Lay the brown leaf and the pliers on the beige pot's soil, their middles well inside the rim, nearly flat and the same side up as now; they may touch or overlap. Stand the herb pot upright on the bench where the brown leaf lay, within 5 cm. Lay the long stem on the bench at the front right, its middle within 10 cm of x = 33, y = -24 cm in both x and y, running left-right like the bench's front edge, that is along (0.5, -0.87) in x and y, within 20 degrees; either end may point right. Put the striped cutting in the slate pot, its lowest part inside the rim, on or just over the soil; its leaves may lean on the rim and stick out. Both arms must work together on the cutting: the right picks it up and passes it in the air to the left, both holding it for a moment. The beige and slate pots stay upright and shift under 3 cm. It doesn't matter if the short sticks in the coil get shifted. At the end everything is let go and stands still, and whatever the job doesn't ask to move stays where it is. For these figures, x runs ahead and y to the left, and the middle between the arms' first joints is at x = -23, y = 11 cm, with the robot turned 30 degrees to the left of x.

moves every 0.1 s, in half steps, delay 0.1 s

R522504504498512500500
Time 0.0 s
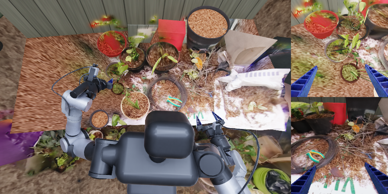C571 R593750309477526594597499524104e603690188 L437722361524559577595501469104e405723264

R547508510496524500500
R582512516494540503483
R607516522494552503483
R617518523492556503478
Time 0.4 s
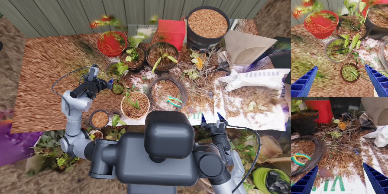C571 R609753312503531595600500497088e599697188 L437722361524559577595501469104e405723264

R619516525492556505486
R621516527492554503482
R623516527492554503488
R623518527492552505484
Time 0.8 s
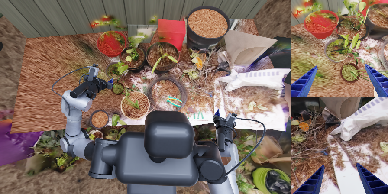C571 R635758317540538583590501456064e596714196 L437722361524559577595501469104e405723264

R623520527494550505489
R623522527493546507486
R623526525493542509490
R625524524493536507495
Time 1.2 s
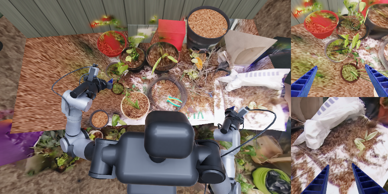C571 R661763322563545563570502429045e602727214 L437722361524559577595501469104e405723264

R623530523491534509500
R622530521491532511484
R620530521491528511484
R602526515493524509491
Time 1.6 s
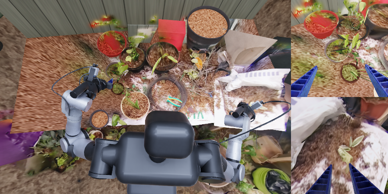C571 R686769327572553545553501415030e611729234 L437722361524559577595501469104e405723264

R584522512495520507500
R553518509497514506500
R533508507498508504500
R513506505
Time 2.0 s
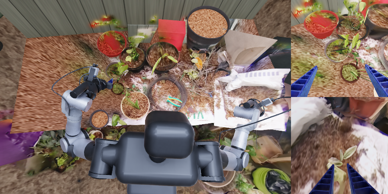C571 R699773328574558535542500409029e616726247 L437722361524559577595501469104e405723264

R504500504
hold
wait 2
R511514509
R523532514500498498500
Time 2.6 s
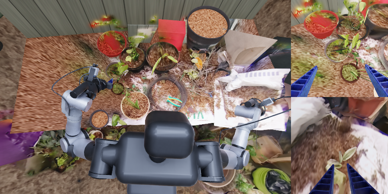C571 R700774329574557535543501409029e617725250 L437722361524559577595501469104e405723264

R527536512
R525532510
R523524510
R521522510
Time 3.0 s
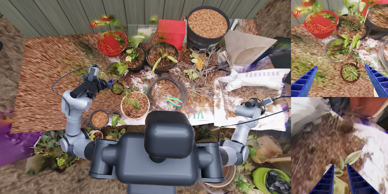C571 R706780332574557536543500410029e617725255 L437722361524559577595501469104e405723264

R513512505498500500472
R504502500498500500472
R500500500500500500487
R500500500500500500493
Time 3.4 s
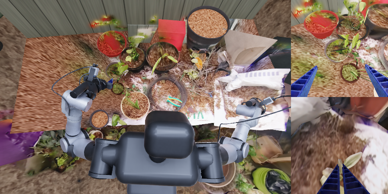C571 R707782332574557535543500410008e617724258 L437722361524559577595501469104e405723264

R500500500500500500494
R500500500500500500494
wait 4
R488480497498500504494
R477462494497500506494
R459434494495496509494
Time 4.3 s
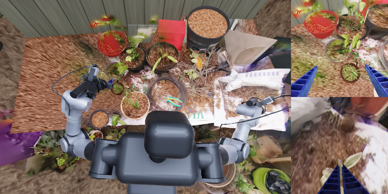C571 R705778332572560535543500410007e618723255 L437722361524559577595501469104e405723264

R439422496493492513494
R417426514495478509494
R398444528494466505494
R388462531492460505494
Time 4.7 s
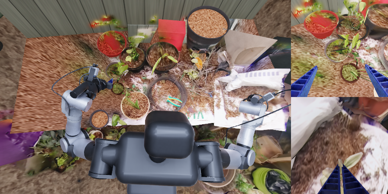C571 R687765335562567542557499418007e621720247 L437722361524559577595501469104e405723264

R391464534494458503494
R389466535494458503494
R387468535492456505494
R387470533494456505494 L520498498500504500500
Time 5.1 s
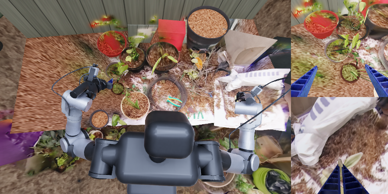C571 R663758343543570556580499440007e623717243 L437722361524559577595501469104e405723265

R388470529496456502494 L538496496500508500500
R384472525496454502494 L568490492502514498489
R384472523496452502494 L589488490502520498489
R383474517498450502494 L607486488502524498485e504488538
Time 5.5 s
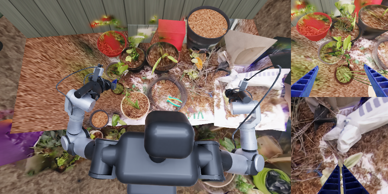C571 R638751349520573566596500471007e626713242 L449721360532558575592500461094e406722269

R383472515500450502494 L617484487502526498490e506484546
R383470513504448504494 L621486483502526500487
R381470511504446504494 L623488480502526498491
R384472505506446503494 L621496479502528498484
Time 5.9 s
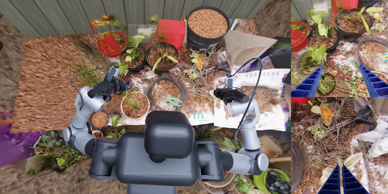C571 R612746351491572568599503511007e628709244 L474718356546557568583499444077e409721278

R384470501509444505494 L618502477502526500487
R387474497509446505494 L618508475502526498493
R389474496509448505494 L618514469502528498500
R387476493509446505494 L615522467502526498500
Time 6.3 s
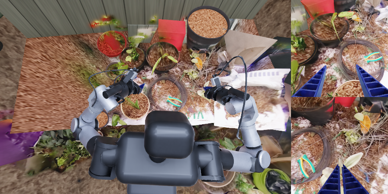C571 R587741350460567562586505550007e629708248 L498720351559556558571499430064e418723286

R391474492509446505494 L613528465502526498500
R391476492509446505494 L609536462500526498500
R393480490509446505494 L607540460500526498500
R397482490507450505494 L603540460500526498500
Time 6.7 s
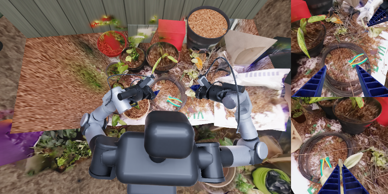C571 R563735349435561545558502581007e627708259 L522727343570554547556498417064e428727290

R405482489505454506494 L599540461500524498500
R427486491504464504494 L581534468502518500500
R449490495504474502494 L566528474500516500500
R467494495502482500494 L543518484500512500500
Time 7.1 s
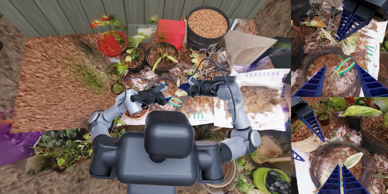C571 R547732347423558528534500594007e623710270 L539734336577553536543499410064e437731290

R480498496500490500494 L525512492500506500500
R490500497 L512504497
R496502496 L504500500
hold
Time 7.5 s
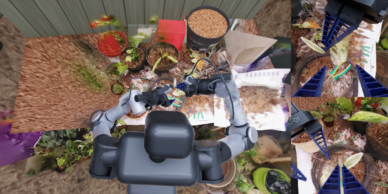C571 R545731347422557525531499595007e622710273 L542735335578553534541498409064e439731291

hold
hold
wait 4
L517508506500498500500
L531518513498496500500
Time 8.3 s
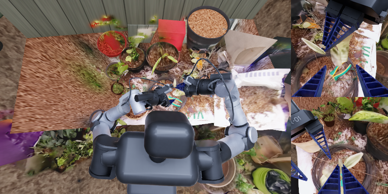C571 R545732347422558525530500595007e622710273 L543735336577553535542499409064e441732291

L535522511
L531522511
L527520510
L523518510
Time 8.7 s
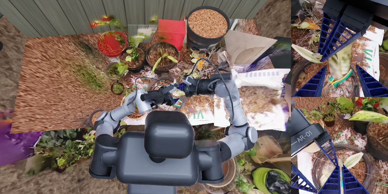C571 R545732347422558525530500595007e621710273 L550740339577553535543498410064e445732292

L513510507500500500468e503492510
L504504502500498500468e495492509
L500502500500500502481
L500500498500500500489
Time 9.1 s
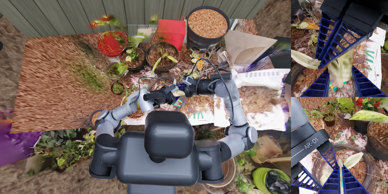C571 R545732346422558525530500595007e621710273 L552741340577553536543498410043e446732293

L500500498498500500490
L500500498500500500490
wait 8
R500500502500500500521
R500498502500500500521
R500498500500500500514
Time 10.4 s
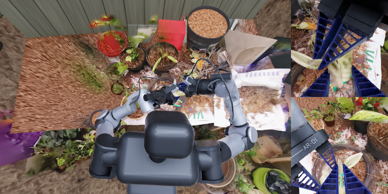C571 R545732347422558525530500595025e621710273 L552741339577553536543498410043e446731293

hold
hold
hold
R518488494
R535476491
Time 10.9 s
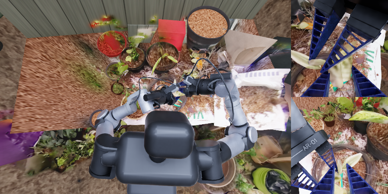C571 R545730346422557525530500595026e622709273 L552741339577553536543498410043e445731293

R556468497 L478490502
R564464502 L458480502
R553470505 L428468509500498500490
R537480505 L408460509500496500490
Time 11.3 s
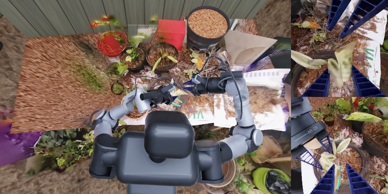C571 R556724346422557525530500595026e625705271 L544737339577554535543497410043e439730292

R518490502 L393460518500490500490
R508496501 L387464521500486500490
L384466523498484500490
L383468521498484500490
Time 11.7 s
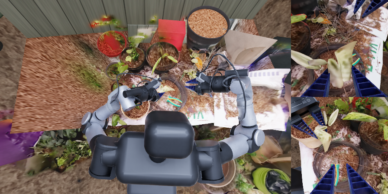C571 R559723347422557525530500595026e625704271 L520730343574554541551495414043e424725288

L382470523498484500490
L381472521498484500490
Re494510503 L379476515498482500490
Re494512505 L376482508498482500490
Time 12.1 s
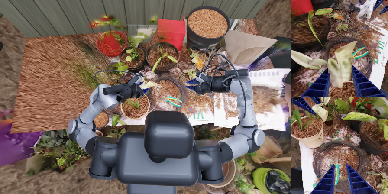C571 R559723346422558525530500595026e625704271 L496724347569555548561493421043e410721278

L375494498498482500490
L376502487498480500490
L381512475498480500490
L382520467496482502490
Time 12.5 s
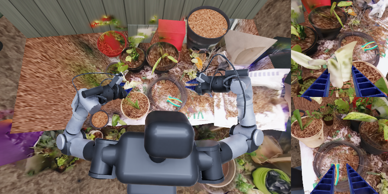C571 R559722346422558525530500595026e625705271 L470724344562556555570492429043e402719260

L387532456496482500490
L391536452498482500490
L394542446496482500490
L396542443496482500490
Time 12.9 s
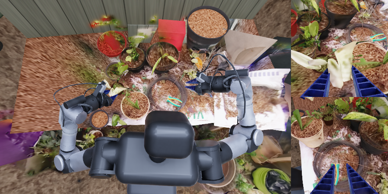C571 R559722346422558525530500595026e625705272 L448732334555557561578491438043e403722238

L396544443494482499490
L396544443494482499490
L406546440496482500490
L416550438496482500490
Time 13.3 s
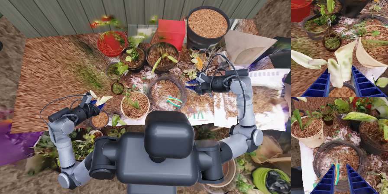C571 R559722346422558525530500595026e624705272 L427741322547559566585490448043e412724221

Re494510503 L440556433496482498490
Re492512505 L459560431496482498490
L486562431496486500490
L502562434496486500490
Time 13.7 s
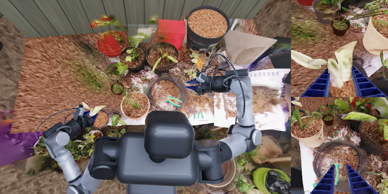C571 R559722346422558525530500595026e624706272 L418753308539560569590488459043e424726209

L508556453498490500490
L507550467
L504540484e516488480
L500534496e500484484
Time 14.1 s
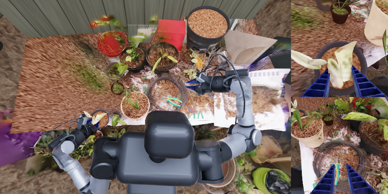C571 R559722346422558525530500595026e624706272 L420763301536561571592489463043e435727203

L502520498
L500506498
hold
hold
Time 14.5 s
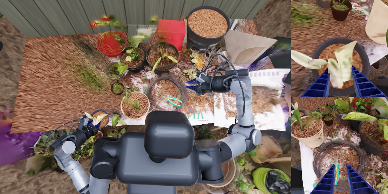C571 R559722346422558525530500595026e624706272 L420766301536561570592488463043e435725201

L500500500500498500516
L500500500500498500516
L500500500500500500511
Le491490495
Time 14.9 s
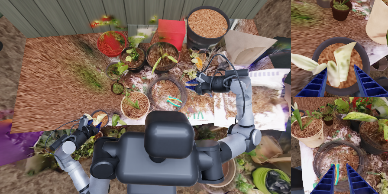C571 R559722346422558525530500595026e624706272 L420766300536561571592488463057e435725201

Le493490495
hold
hold
hold
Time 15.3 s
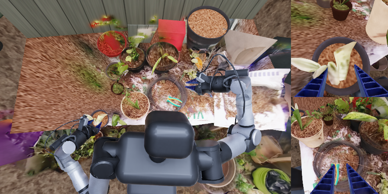C571 R559722346422558525530500595026e624707272 L420766301536561571592488463057e434723200

hold
R496506500498506500500 L493486487
R494510503498512500500 L485472471
R491516507496518500500 L477456470
R489520509494524499500 L474444476
R483532510492536497500 L471422507500500502493
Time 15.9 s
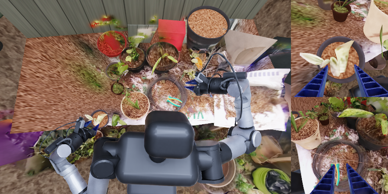C571 R558726348427560533543504590026e624708269 L416757295536561571592487463057e430719199

R479542508492544497500 L471404533500500502493
R474546506490546497500 L481416558500502502475
R472546507487548495500 L488438569500502502478
R469546507489546495500 L495458555502502502489
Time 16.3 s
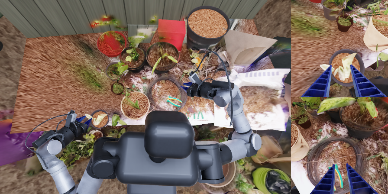C571 R555736351446566552574509566026e623711267 L412740306536561570592487464031e418713202

R467544507490546497500 L495472537
R468548503486546497500 L496486518
R468548503487546495500 L497496506
R470548505487548495500
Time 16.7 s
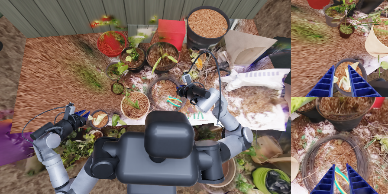C571 R551745354470572562594511532026e615717274 L411737310536561570592488463031e412712206

R468548503486546495500
R471548507486546495500e428514567
R472550507486548495500e428504565
R477550508485548493500
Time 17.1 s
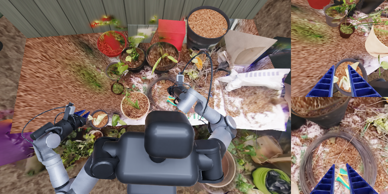C571 R546755355496579561599511493026e600722287 L411737310536561570592488463031e412712206

R477552508485548493500
R479554510485550493500
R481556510486552495500e435462558
R489556513487546493500
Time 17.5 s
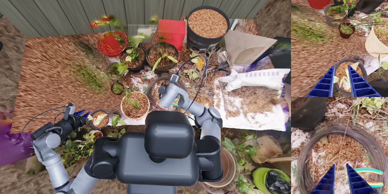C571 R541766357520585549589506454026e583722297 L411737310536561570592488463031e412712206

R494556519487538493500
R501552516492522497500
R510540519498506498500e501486510
R507522509e513486509
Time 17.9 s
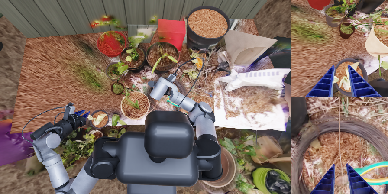C571 R541777360530587539579500439026e574719301 L411737310536561570592488463031e412712206

R505504506
R496502502
R496502502
hold
R496502502
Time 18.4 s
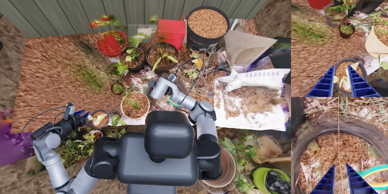C571 R542777361531587539579499439026e575717302 L411737310536561570592488463031e412712206

hold
hold
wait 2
R507516505
R513530513
